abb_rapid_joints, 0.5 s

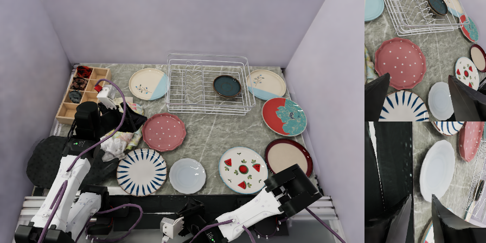R joints 116 96 47 -29 54 4, 3 -16 67, 67 48 -56, 63 4 78, 31. L joints -7 47 39 -12 30 -23, 265 180 243, 75 -59 -30, -39 -75 53, 87. Camera -187 50 964, 51 -4 -86, -1 -100 4
T_ROB_R: MoveAbsJ [116.1,96.0,47.1,-29.1,54.2,3.9], vmax, fine, tool0;
T_ROB_R: g_MoveTo 31.3;
T_ROB_L: MoveAbsJ [-7.1,46.9,38.6,-12.3,29.8,-23.2], vmax, fine, tool0;
T_ROB_L: g_MoveTo 86.6;

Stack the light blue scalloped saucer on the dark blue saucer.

T_ROB_R: MoveAbsJ [117.5,97.1,45.1,-28.8,57.8,4.4], vmax, fine, tool0;
T_ROB_R: g_MoveTo 32.3;
